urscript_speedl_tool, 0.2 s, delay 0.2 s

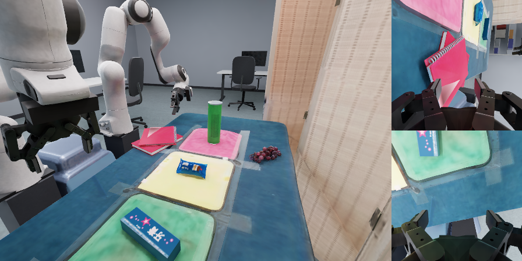R -276 201 321, -17 98 12, -59 0 -81, 85. L -134 304 1032, -15 44 -89, -8 -90 -43, 49. Camera 425, 0 40 92, 100 0 0

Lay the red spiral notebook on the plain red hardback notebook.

speedl(in_tool([0.000, 0.000, 0.000, 0.00, 0.00, 0.00]), a=5) # right
rq_move(1) # right
speedl(in_tool([0.001, -0.001, 0.002, 0.00, 0.00, 0.00]), a=5) # left
rq_move(106) # left
